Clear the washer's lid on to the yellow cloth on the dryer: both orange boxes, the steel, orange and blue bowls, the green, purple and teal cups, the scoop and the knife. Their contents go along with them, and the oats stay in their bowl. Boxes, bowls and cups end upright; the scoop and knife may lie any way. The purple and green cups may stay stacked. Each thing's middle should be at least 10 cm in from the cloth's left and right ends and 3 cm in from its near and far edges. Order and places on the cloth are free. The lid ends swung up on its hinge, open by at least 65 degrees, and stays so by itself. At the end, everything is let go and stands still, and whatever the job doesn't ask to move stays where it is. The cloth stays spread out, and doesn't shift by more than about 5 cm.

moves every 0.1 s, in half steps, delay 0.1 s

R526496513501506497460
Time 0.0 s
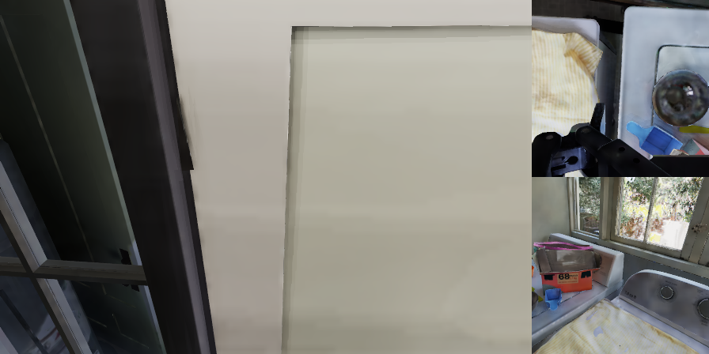C529 R691675575476597497505504600088e590602588

R555492527499512496460
R604496552500522490460
R645500572501530487461
R674508586500536486471
R689512590500540486480
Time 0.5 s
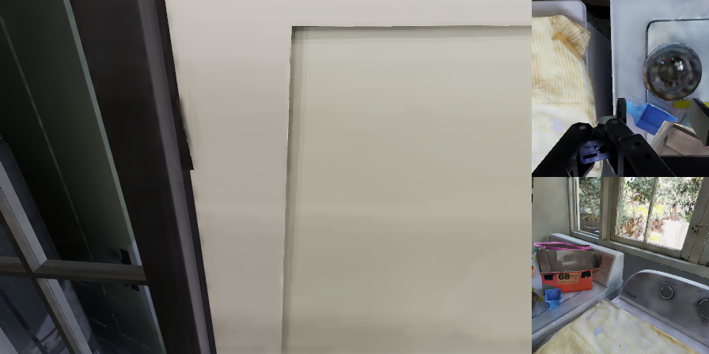C529 R701675580480598498513504599056e595600588

R696516593503542486490
R699516593503542486500
R699514593503542486500
R699514593500544486500
R687516587500540486500
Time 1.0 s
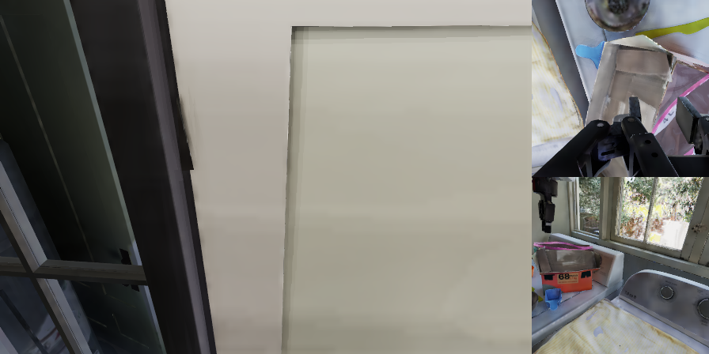C529 R736678597492600500539503592036e622597587

R676520578496536488500
R639526557496528491500
R606528541497522492500
R568518521498514497500
R540506509498508497500
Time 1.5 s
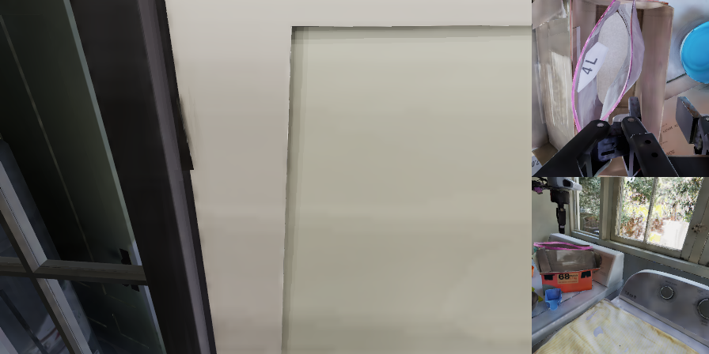C529 R761684610499600501555500583036e644601587

R524494503
R516490501
R513490501
R510494500
R508496502
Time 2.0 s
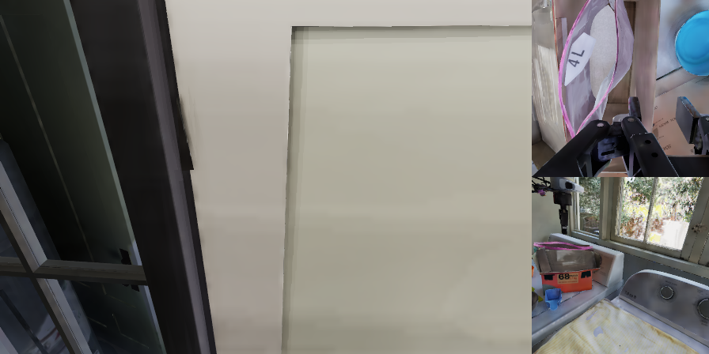C529 R764684610499600501557500582036e647602586

R506500501
hold
hold
hold
hold
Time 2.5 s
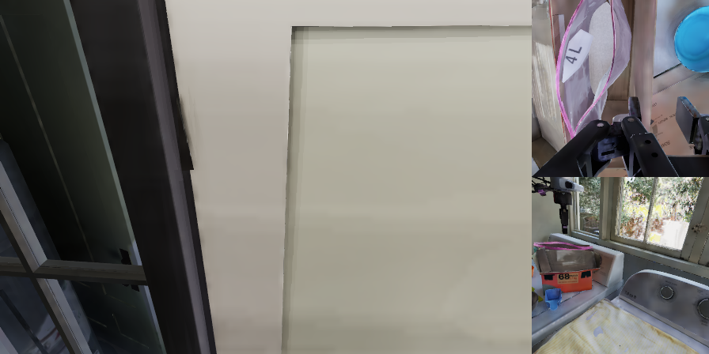C529 R765684611500600500558500582036e648602586

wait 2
R502526499
R504554499
R507584500500502500500
R506604498
R501596497
R496578498
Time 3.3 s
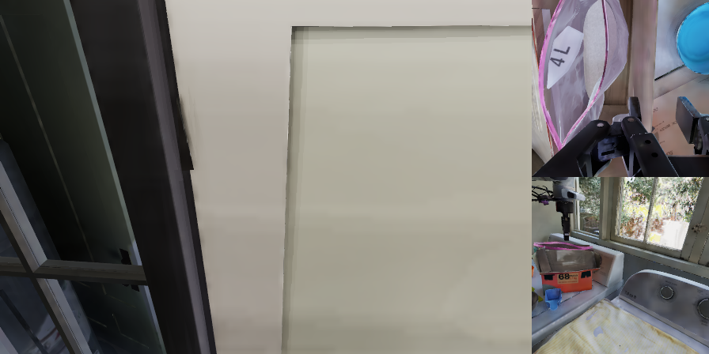C529 R767695611499600500558500581036e651604586

R491554497
R485538496
R485522496
R487512495
R489506495499502498464
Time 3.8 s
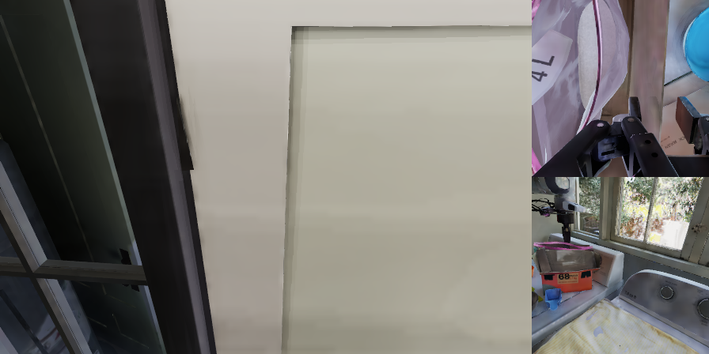C529 R767704611499600500558501581036e654605586

R489502495499502498464
R489502495499502498467
R491498494499502498477
R492496496499502498486
R493494497
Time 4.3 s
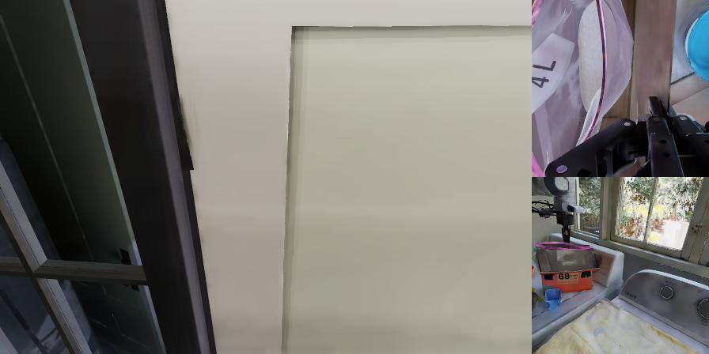C529 R766705611499600500559500581004e654605586

R494494499
R497496499
R500496500
R503496501
R503496501
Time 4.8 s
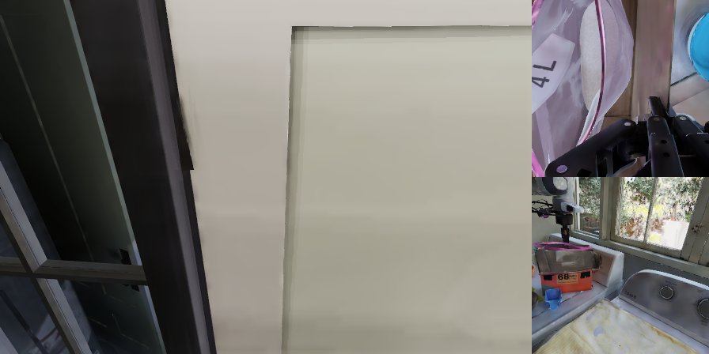C529 R765705610500600499559501580004e652604586

R503496501
R503496501
R503496501
R503496501
R503496501
R502498503
R502498503
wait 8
R500480500
R500460500
R497424492
R493396486
R473400433501496502497
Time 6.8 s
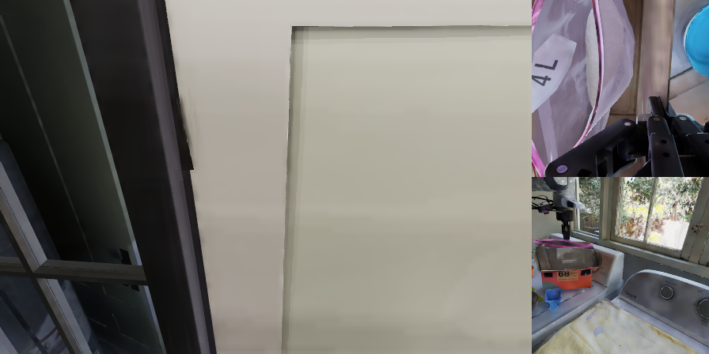C529 R766701610500600499560500580004e652604586

R455418385501492502497
R440452340501490502497
R428478316502488503497
R420498312501488504497
R416508320501488504497
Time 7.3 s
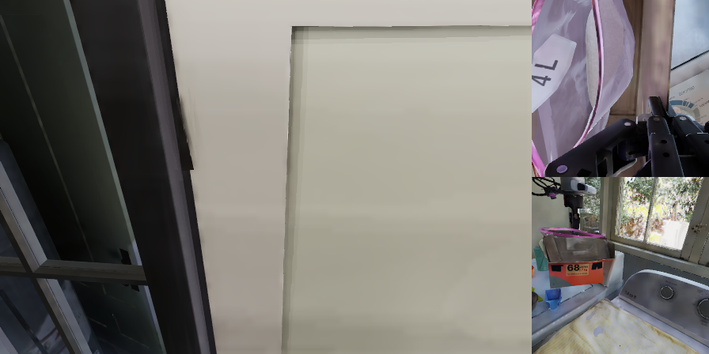C529 R761686587500600498557501582004e643600584

R416512327501486502497
R418512333501486502497
R422512332502486499497
R428510333501486497497
R433512330501486497497
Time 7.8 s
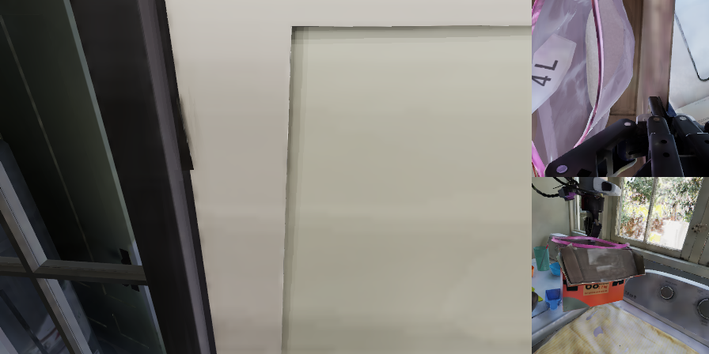C529 R748687552497600498552503585004e635598580

R437512329499486496497
R439514328499486496497
R442514326497486495497
R444516325498486497497
R449518321496486498497
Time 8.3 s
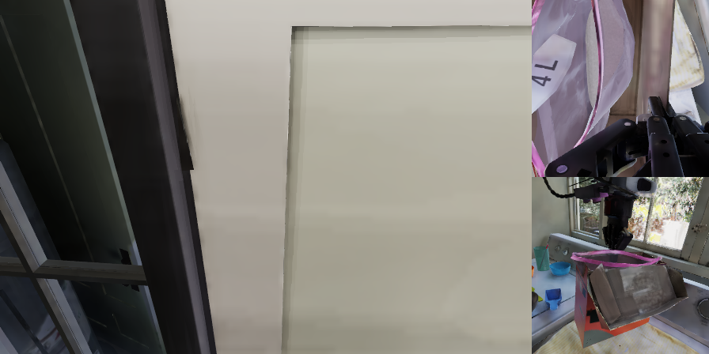C529 R735688520498600499548502588004e633598575

R454518318496486498497
R459516312494486499497
R462516309494484499497
R466516307496484498497
R467516306496486498497
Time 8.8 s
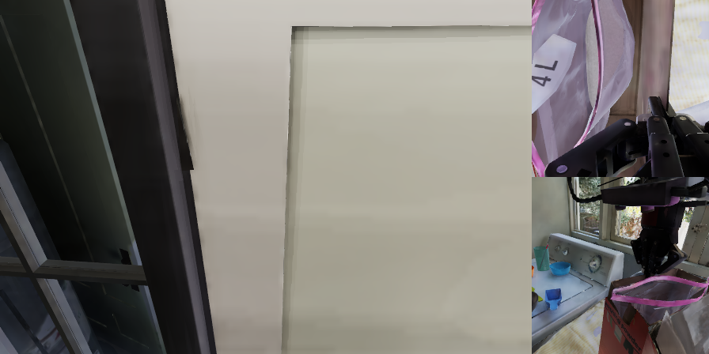C529 R722690487498600498542503591004e637600568

R468516303497486499497
R467518301497486499497
R465520303497486499497
R464522308500486500497
R462522312501486502497
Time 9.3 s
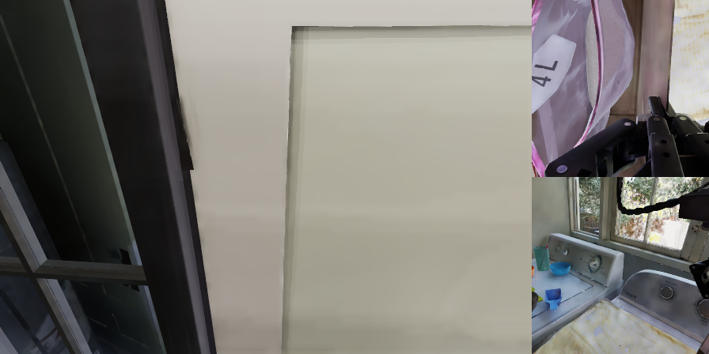C529 R713692454499600495537505593004e646607554

R466522329501488502497
R471524342501488502497
R481540374501490502497
R489554400500490500497
R497558439500492500497
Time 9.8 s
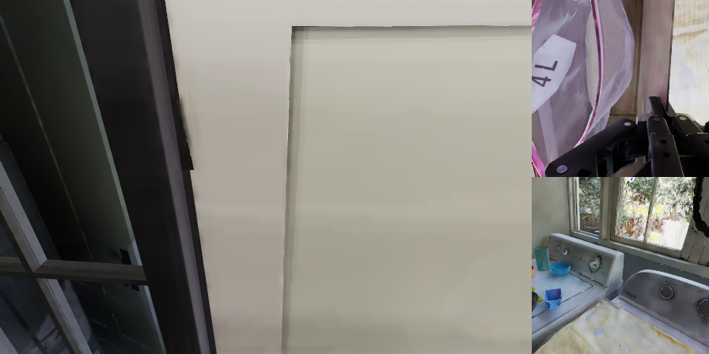C529 R705694429498600495533505594004e652619539

R502554467
R501546484
R500538490
R502526489497496495497
R500520490497496495497
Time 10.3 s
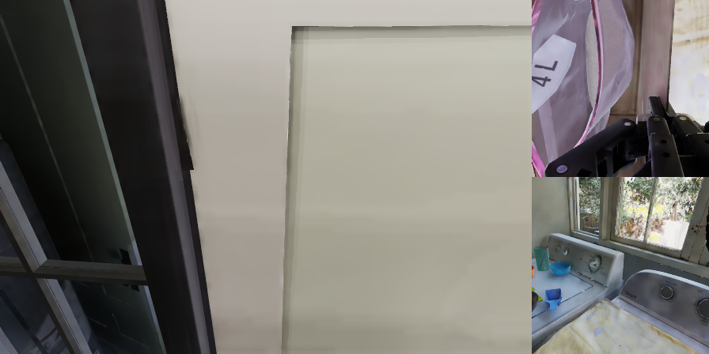C529 R704703424496600497531504595004e654624534

R500516490497498495519
R500516490497498495519
R500516493498498497517
R499516496498498497507
R498518497
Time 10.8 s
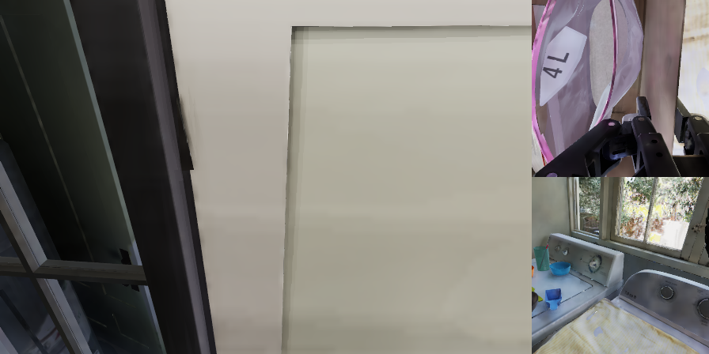C529 R704703423497600495531506595023e654624534

R496516501
R497512502
R497506502
hold
R499496503
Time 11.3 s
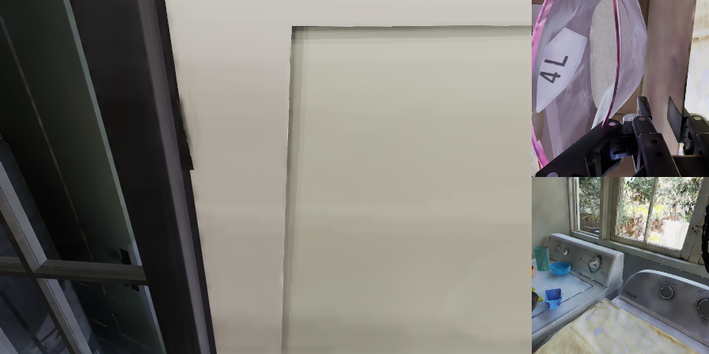C529 R704706422498600495530506595022e654624534

R501496502
R501496502
hold
hold
hold
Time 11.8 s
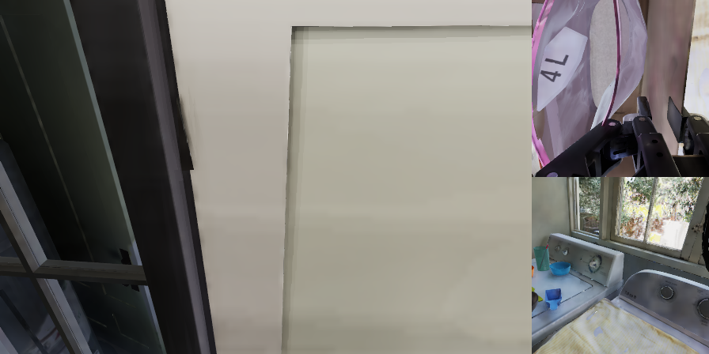C529 R704705422499600495530506595022e654624534

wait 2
R499468503
R499438503
R499384506
R498342508
R498318518502498503500
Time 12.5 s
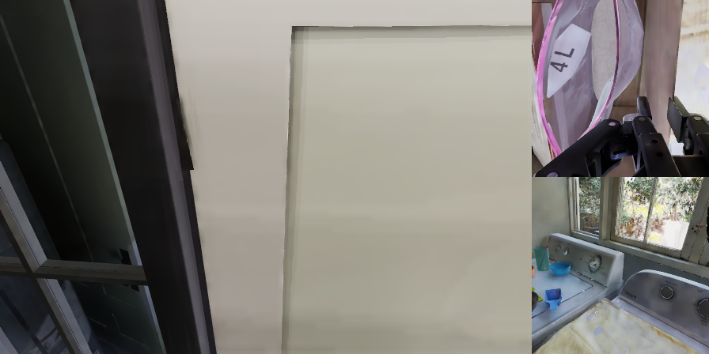C529 R704697423500600494530506595022e653622535

R498312526
R500360578505494507538
R501410624504492509538
R500462665506490513535
R498492696507490514526
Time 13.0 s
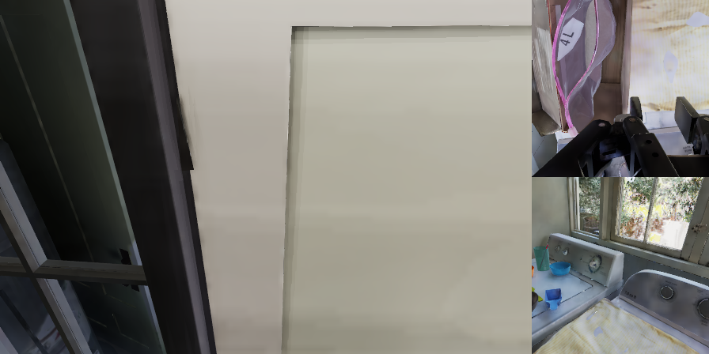C529 R706668434502600495526504597039e648615542

R492512713506490513517
R486520714504490512508
R481528711501490509500
R478530707500490507500
R479534702497492507500
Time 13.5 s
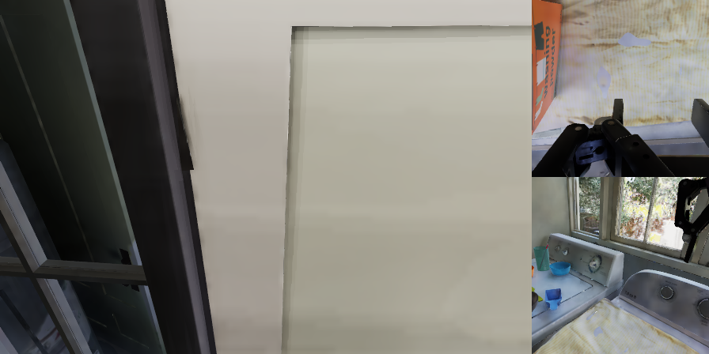C529 R709668467496600501517499599061e639602561

R479534697497492507500
R481534691497492507500
R482532685496492505500
R484530680496492505500
R486528676495492503500
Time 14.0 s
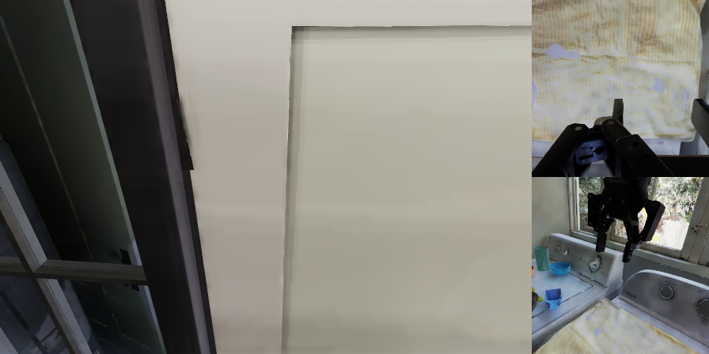C529 R709675510492600505507495600061e621597580

R488528676495494503500
R494526677497494502500
R496524680500494500500
R499524681502494499500
R501522680503494501500
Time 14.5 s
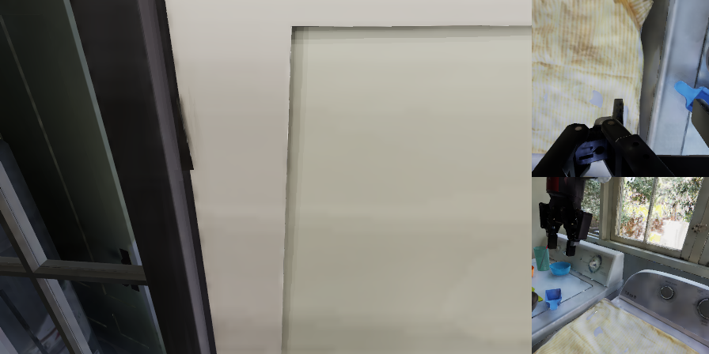C529 R708681546487599504497495600061e608597589

R502522679503494501500
R503520680503494501500
R506518681503494501500
R506518681503494501500
R507518682503494501500
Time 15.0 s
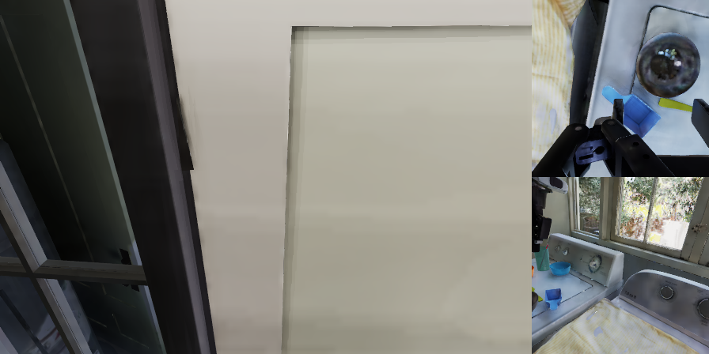C529 R706687582483598505489493599061e601599593

R509518684504494502500
R510516686504494502500
R512518689505492504500
R517520693506492505500
R520518698506492508500
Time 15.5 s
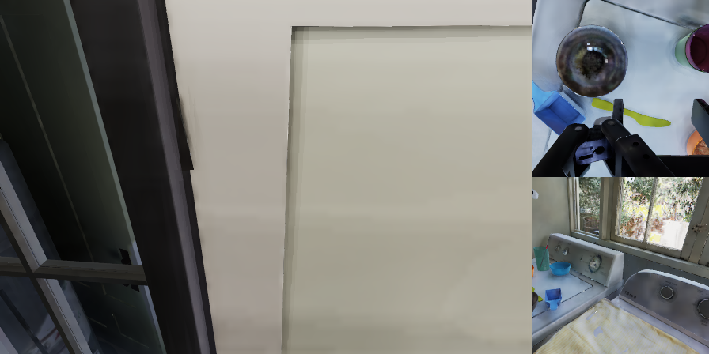C529 R704693617482598504481492598061e602599594

R524516703507492510500
R525514707507492510500
R525514711510492510500
R524516713510494510500
R525518714509494513500
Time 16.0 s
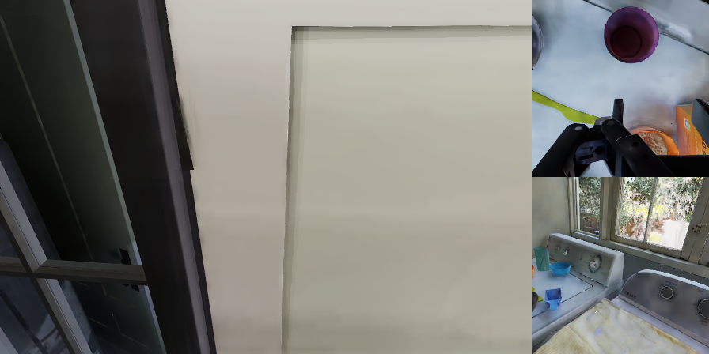C529 R702698651480598503473491596061e615598595

R525520711506492513500
R528522712505492511500
R531526712505492511500
R530530715506492513500
R533534701505494514500
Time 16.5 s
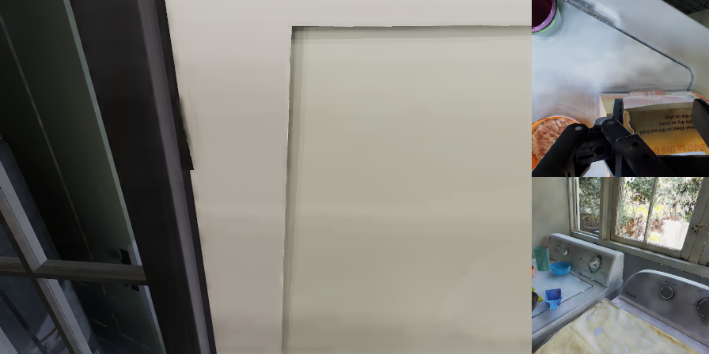C529 R700703687476597504464487593061e639601599

R534540689504496512500
R535540649502500510500
R535538610500502510500
R536528563496504508500
R538516530493506505500
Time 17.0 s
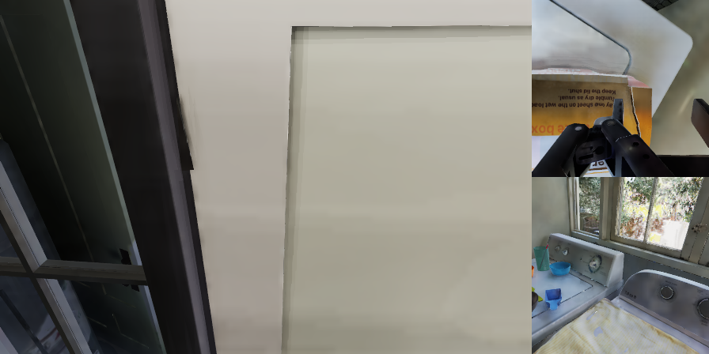C529 R699708714471596507460481589061e660613609

R536506509492506503500
R533502502493506500500
R530502498492506498500
R528504498490506500500
R524504500493504500500
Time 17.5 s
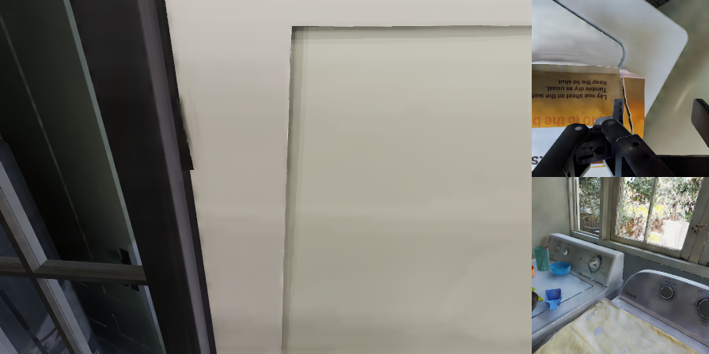C529 R701710718470595507460481590061e664617612

R521500505
R515498507
R508496504
R501494502
R497496499
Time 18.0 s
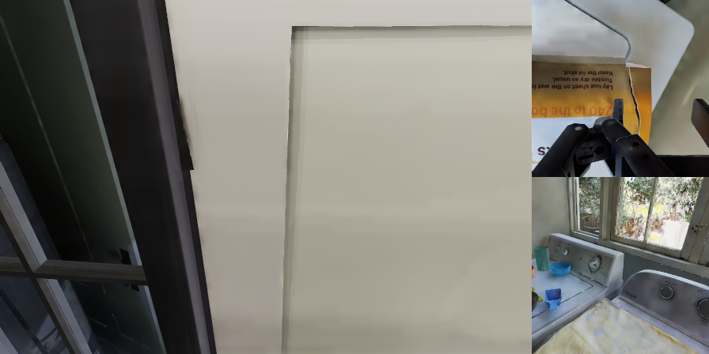C529 R704711718469595505462483591061e666619614

R496496498
R498498497
R498498497
R499498496
R499498496
R499498496
R499498496
R499498496
R493520497
R486542497500498500500
R481560501
R482572505502496499500
R485566510
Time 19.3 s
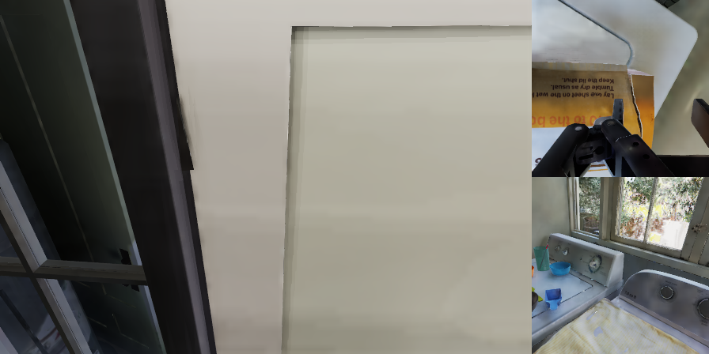C529 R701714717469595503461484591061e666619614

R488556511
R491546508505498497500
R493540507505500497500
R497530509505500497500
R500522510
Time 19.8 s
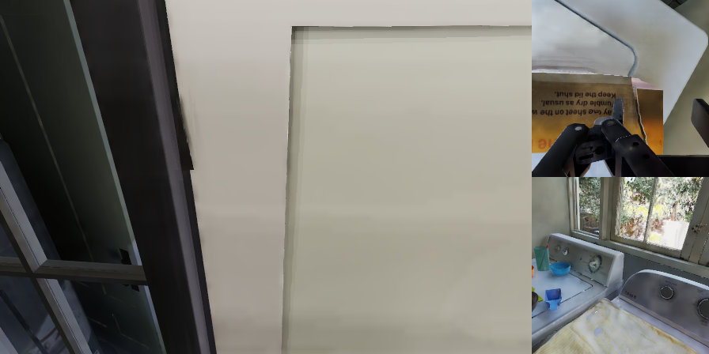C529 R699722717469595503460484590061e666620614

R501518509506500498460
R501518509506500498460
R501518509506500498460
R498516508504500499460
R496516505503498501462
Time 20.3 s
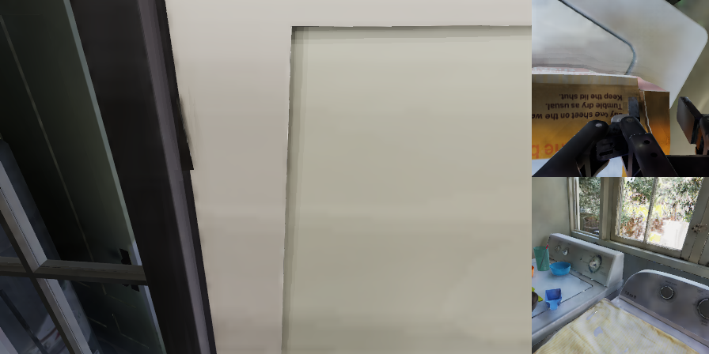C529 R699722718469595504460484590033e666620614

R498516504503498501472
R500516500502498499481
R503508501500498500491
R504504499
R504504499
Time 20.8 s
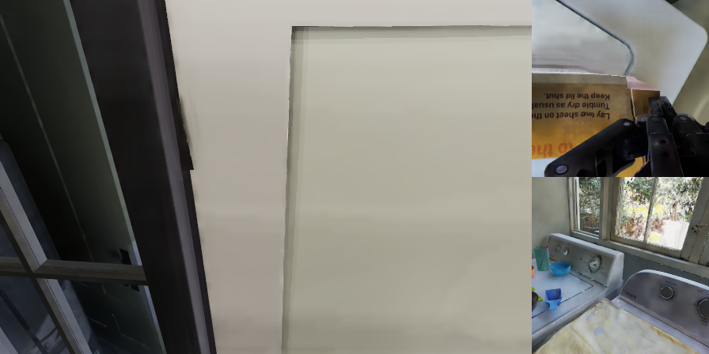C529 R698724718470595505460483590005e666620614

R504504499
R504504499
R503504501
R503504501
R504504499
R504504499
R503504501
R503504501
R504504499
R503504501
R503504501
R503504501
R503504501
R503504501
R503504501
R503504501
R503504501
R503504501
R503480501
R503458501
R504414499
R503372501
R501318497
R493278497
R488278455499498503497
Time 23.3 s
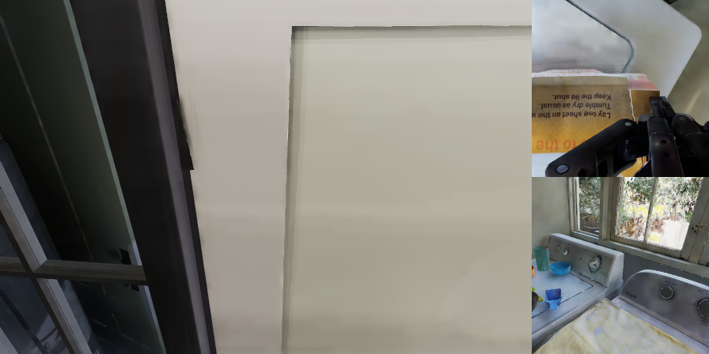C529 R701713718471596504459484590003e664617613

R486292410499494503497
R489340354498490504497
R491382316497488502497
R488426294496486501497
R481454284494484499497
